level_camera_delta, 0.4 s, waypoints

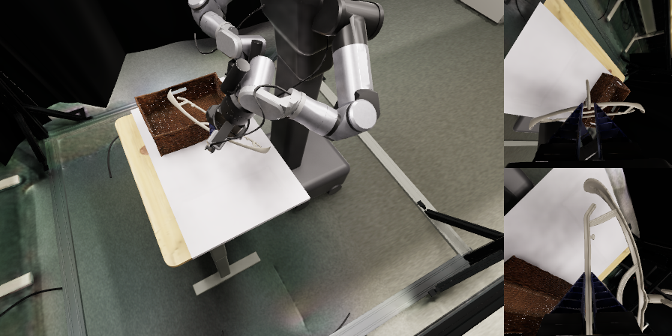R -75 828 703, -12 92 -37, -16 -38 -91, 13. L -115 722 581, -48 87 13, -80 -49 35, 23. Camera 1052, 0 84 54, 100 0 0

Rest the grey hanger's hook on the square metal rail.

R500500500500500500526 L500500500500500500477
